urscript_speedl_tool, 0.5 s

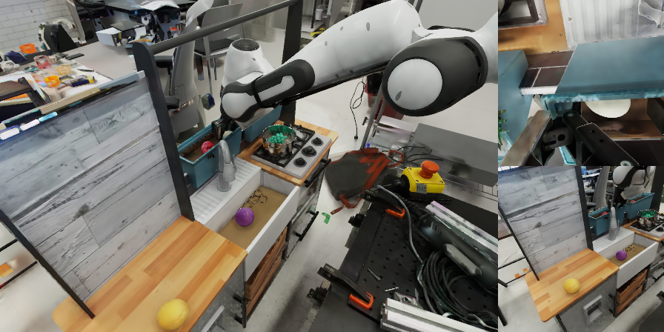R -78 545 804, -20 95 24, -65 5 -76, 68. Camera 686, 0 65 76, 100 0 0

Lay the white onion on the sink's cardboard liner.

speedl(in_tool([-0.001, 0.000, 0.000, 0.00, 0.00, -0.01]), a=5)
rq_move(59)
